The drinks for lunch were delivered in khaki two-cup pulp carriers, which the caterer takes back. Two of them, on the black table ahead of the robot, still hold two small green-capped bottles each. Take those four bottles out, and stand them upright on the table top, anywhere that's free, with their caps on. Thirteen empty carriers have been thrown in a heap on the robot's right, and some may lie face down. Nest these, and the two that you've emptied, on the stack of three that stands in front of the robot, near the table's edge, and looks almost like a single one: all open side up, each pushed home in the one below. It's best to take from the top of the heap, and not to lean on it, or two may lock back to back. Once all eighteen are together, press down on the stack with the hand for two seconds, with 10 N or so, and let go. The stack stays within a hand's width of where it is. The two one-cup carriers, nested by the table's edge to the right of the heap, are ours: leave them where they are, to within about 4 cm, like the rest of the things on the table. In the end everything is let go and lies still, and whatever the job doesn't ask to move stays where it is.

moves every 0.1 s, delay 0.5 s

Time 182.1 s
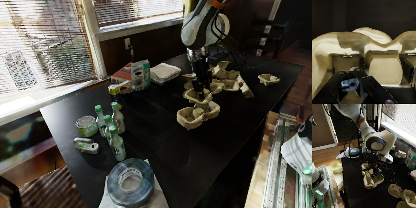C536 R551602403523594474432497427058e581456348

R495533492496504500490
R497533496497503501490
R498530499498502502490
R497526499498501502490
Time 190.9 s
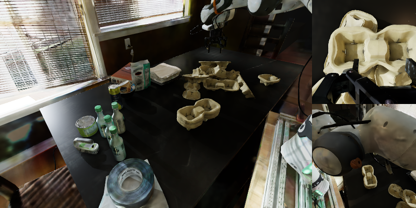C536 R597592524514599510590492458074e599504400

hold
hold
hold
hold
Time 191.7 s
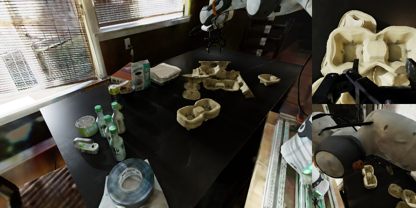C536 R597592524516598509591489460074e598506400

R505532503
R507543506503499498500
R506536508504499498500
R507535510504499499500
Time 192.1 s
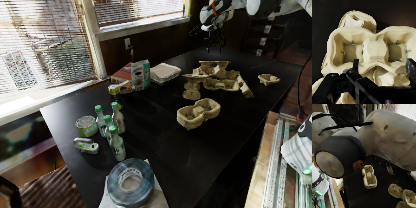C536 R597593524516598509591489459074e598507400

R507532510503499499500
R507528511503499500500
R507526512503499500500
R506523513503499500500
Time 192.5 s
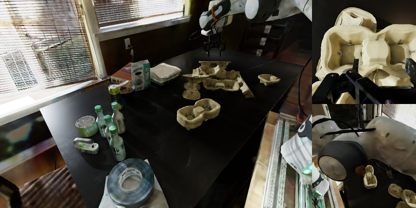C536 R598601524517598508591487459074e598510401

R504521513504499500500
R502515511503499500500
R500508509503499500500
R499503509503499501500
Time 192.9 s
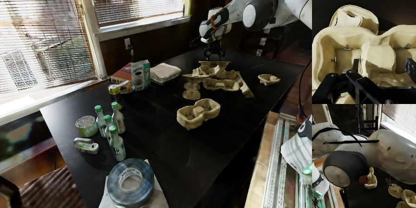C536 R600612524519598508590486459074e599517402

R499500507
R500499506502499501460
R500500505502499501460
R500501505502499501460
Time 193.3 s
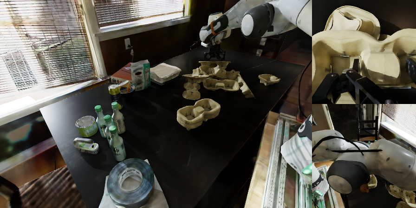C536 R602617525519598509590486459074e600522403

R499502504502499501460
R499503502501499500460
R499502501500500500460
R499493499500500500460e504492500
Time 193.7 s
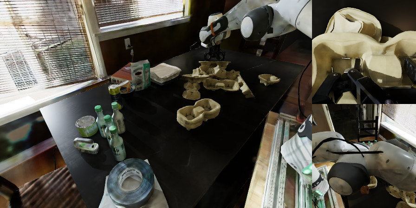C536 R602617526519598510590487459060e600524403

R499484499e504484500
R500473498
R500462496
R499455494
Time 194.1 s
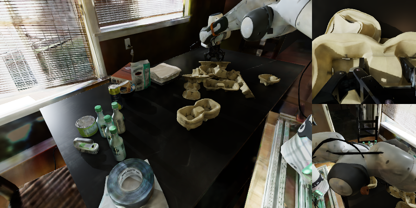C536 R602617527519598511591487459059e601524403

R499453489
R499455484496501499490
R500458481495501499490
R500470480495501499490
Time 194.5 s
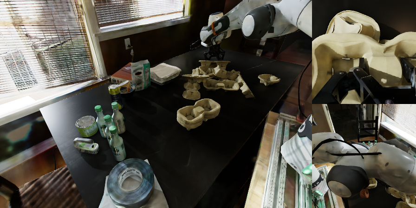C536 R602613529518598513591489460059e601522403

R500482480495500499490
R500491481495500498490
R500496481495500498490
R500497483495500498490
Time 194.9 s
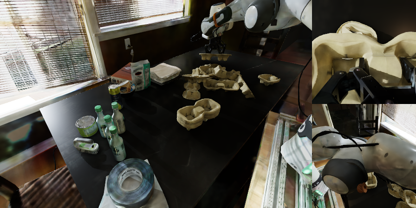C536 R601601531517597516591491459059e602516403

R500496484495500498490
R500495485496500499490
R500498487496500499490
R501502489497501499490
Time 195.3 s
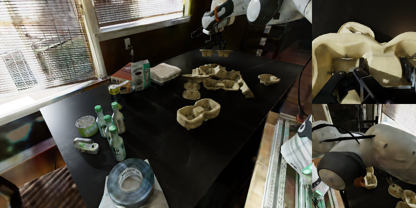C536 R601597530517597515591491459059e602512402

R501506492
R501507496
R501506499
R501502502
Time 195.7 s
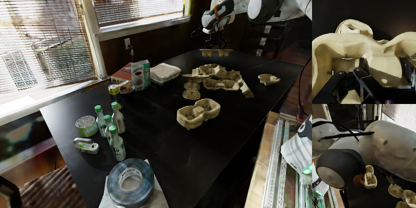C536 R601595528518598513591489460059e601510402

R501500504
R500499505
R500499505
R500499505
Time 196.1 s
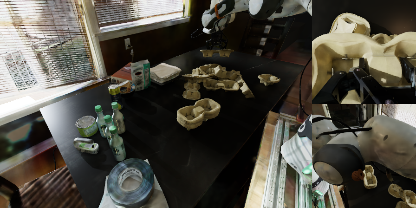C536 R601596525518598510591487460059e601508401

R500499505
R500499505
R500499504
R501500503
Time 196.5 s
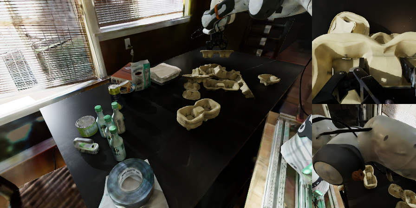C536 R601596525518598510590487459058e601508401

R501501502
R500502502
R500502501
R500502501
R496499492499504501490
R492495482499509501490
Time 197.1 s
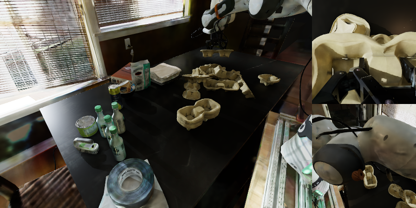C536 R601596526518598511590488459058e601508401

R486490469498515501490
R482486456497518501490
R483483453497518502490
R483481446496519502490
R484482442496520502490
R486485444496519502490
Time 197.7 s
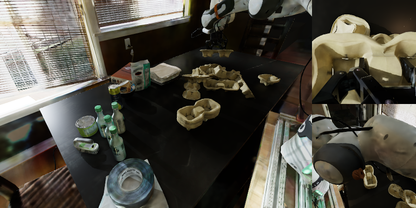C536 R600596525519598511588488455058e600506401

R484487441496520502490
R483488438495521503490
R484490441495519503490
R483490439495520502490
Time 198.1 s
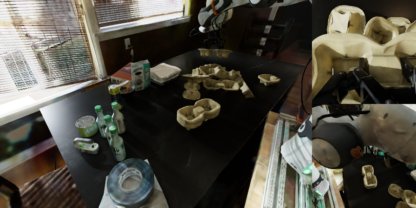C536 R594592516522597506577487438058e596497396

R483490436495521502490
R484491439495520502490
R483492437495520501490
R482492435495521501490
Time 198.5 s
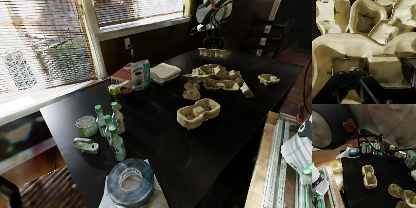C536 R590589506523597502566486426058e593488392

R483493439495520501490
R482493437495520501490
R482494436495521500490
R484494439495520500490
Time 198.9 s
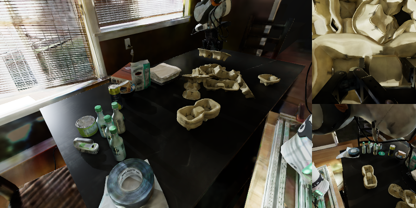C536 R585588495524597497550485415058e591481386

R483495438495520500490
R483494437495521500490
R485494440495519500490
R484494439495520499490
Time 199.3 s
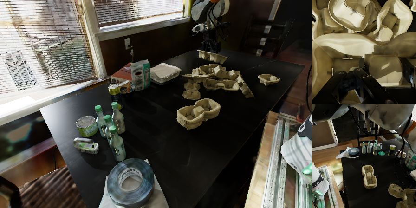C536 R580587481524596490530483406058e588475380

R483494437496521498490
R484494440496519498490
R483494439496519498490
R483493437495521498490
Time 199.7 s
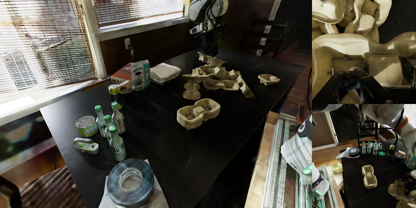C536 R575587470525596485514481403058e587471376

R485493441495519498490
R485494440496520497490
R484495439496521496490
R486495444496519497490
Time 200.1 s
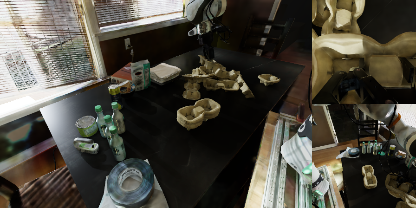C536 R569587457525594479492480402058e585467371

R485496442495520496490
R485497440495522495490
R489496449496518496490
R488499447496517496490
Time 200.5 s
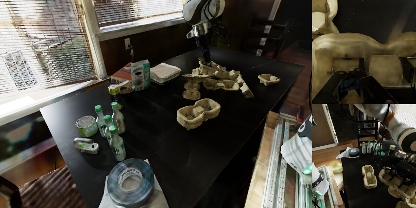C536 R564587445525593473472480406058e584464366

R486500444496518495490
R487501445495517496490
R485504443495518495490
R485506442496518494490
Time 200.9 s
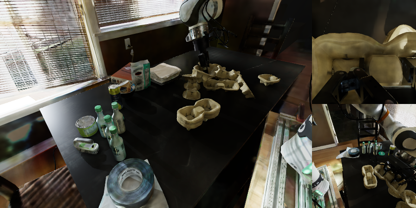C536 R559589433526591467454482413058e583462363

R486507443496518494490
R485510442496519493490
R484513443496520493490
R487512450496518494490
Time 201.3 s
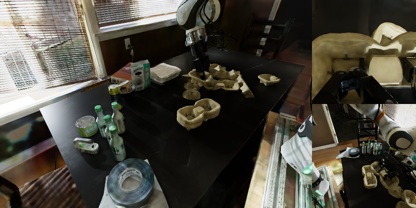C536 R555591423526589463440485422058e582461360

R488517455497517494490
R488522458497517493490
R490531465497512495490
R493538472498508498490
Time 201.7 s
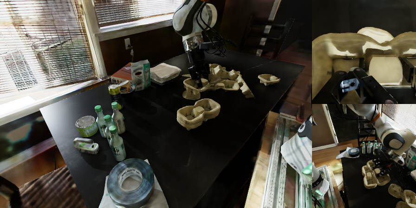C536 R550595410526586457425490434058e579461359

R496539479498504500490
R499536484498503501490
R500530486498503501490
R499524487497502501490
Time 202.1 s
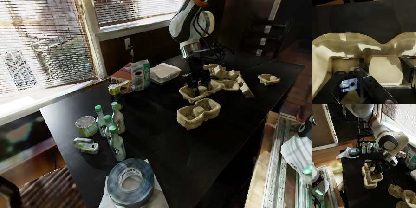C536 R547600401526584452417494445058e577462358

R498519488497502502490
R498520488497502502490
R498522487497502502490
R499522487497501502490
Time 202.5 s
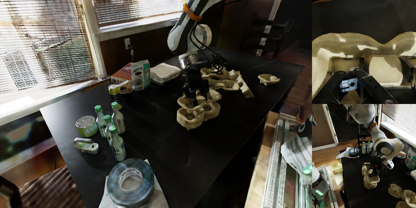C536 R547612398526584452415497448058e573466361

R500523487497501502490
R500526487497501501490
R501528487497501501490
R501531487497501501490e494515514
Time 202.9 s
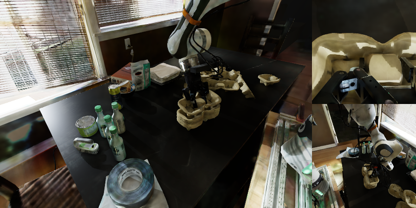C536 R547613398525584452414497449058e571468362

R501531487497501501490e494515514
R502530487497500501490
R500500500500500500490
hold
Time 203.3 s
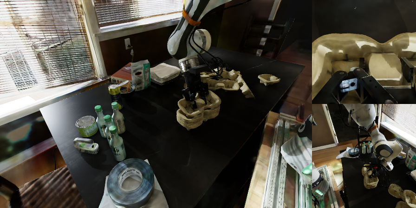C536 R546614398525584452414497449058e571468362

hold
hold
R501501497
R501501497
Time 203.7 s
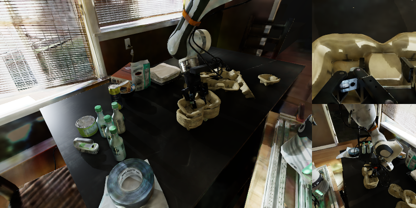C536 R546614398525584452414496449058e571468362

R501501497
R501501497
R501490497
R501480497
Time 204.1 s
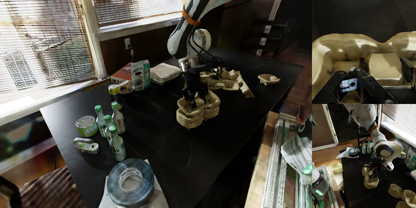C536 R546614399525584452414496449058e572468362

R501465497
R501450497
R501445498
R502447498
R504461496
R505475495
R506486494
R507491493
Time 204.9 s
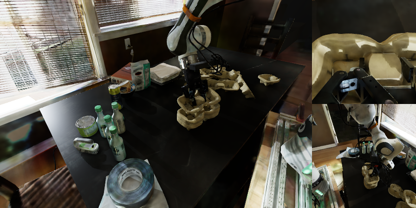C536 R545607399525584452414496449058e573465360

R507492493
R507492494
R506492495
R504493496
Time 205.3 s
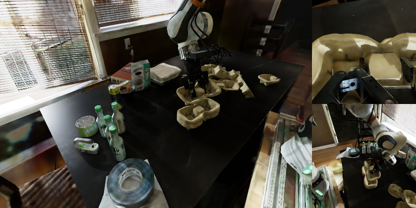C536 R544599400523585452414495449058e577462357

R502494497
R501496498
hold
hold
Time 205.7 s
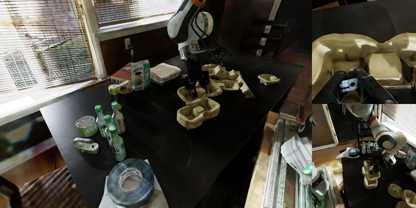C536 R545599399525584452414496449058e577461357

hold
R500502501
R500502502
R499502502
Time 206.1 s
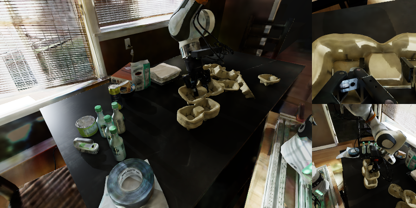C536 R546597398525584452414496449058e578460356

R499502502
R499502502
R499502502
R499502502
R499502502
R499502502
R499502502
R499502502
R499501502
R499501502
R499501502
R499500502
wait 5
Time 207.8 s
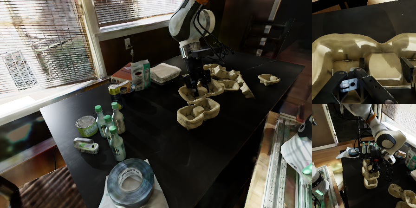C536 R546597398525584452414496449058e578460356

R499503498496499497490
R499505497492499494490
R499508495486498489490
R498511495482497486490
R497520497484497488490
R496528499488498491490
R497533499493499494490
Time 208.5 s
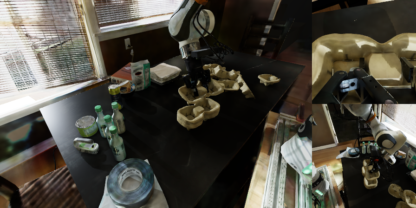C536 R546597398526583450414497449058e577462358

R498534498495499497490
R497521498496500498490
R496516499
R495513500
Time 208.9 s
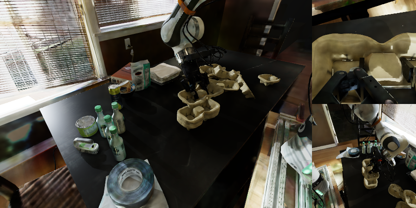C536 R546602396536572440415499448058e570470363

R495513500
R495515499
R495512499
R495513498
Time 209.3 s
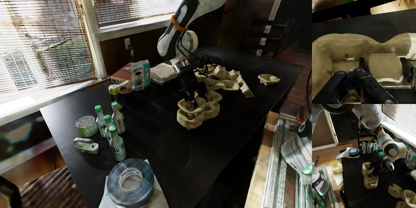C536 R547611396540568438415501447058e565478368

R494512498
R494512498500501503490
R494509498500501503490
R494509498500501503490
